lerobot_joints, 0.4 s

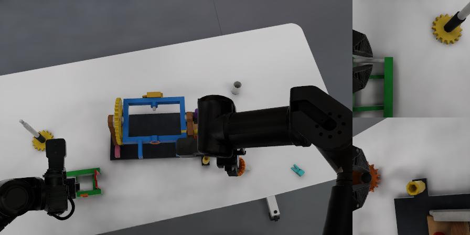R joints -100 -28 127 -101 -76 70 9, 375 -248 41, -6 -26 -96, 97 -24 0, 18. L joints -53 58 -74 -106 121 39 69, 407 260 28, 27 15 -95, -5 -98 -17, 13. Camera 149 -28 1099, 36 -7 -93, -18 -98 0
{"right_j1.pos": -100.1, "right_j2.pos": -28.4, "right_j3.pos": 127.0, "right_j4.pos": -101.0, "right_j5.pos": -76.3, "right_j6.pos": 70.2, "right_j7.pos": 9.1, "right_grip.pos": 19, "left_j1.pos": -52.7, "left_j2.pos": 57.6, "left_j3.pos": -74.4, "left_j4.pos": -106.5, "left_j5.pos": 120.8, "left_j6.pos": 38.7, "left_j7.pos": 69.1, "left_grip.pos": 14}

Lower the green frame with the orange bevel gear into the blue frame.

{"right_j1.pos": -100.1, "right_j2.pos": -28.4, "right_j3.pos": 127.0, "right_j4.pos": -101.0, "right_j5.pos": -76.3, "right_j6.pos": 70.2, "right_j7.pos": 9.1, "right_grip.pos": 5, "left_j1.pos": -52.7, "left_j2.pos": 56.1, "left_j3.pos": -75.0, "left_j4.pos": -106.1, "left_j5.pos": 120.2, "left_j6.pos": 38.1, "left_j7.pos": 72.0, "left_grip.pos": 13}
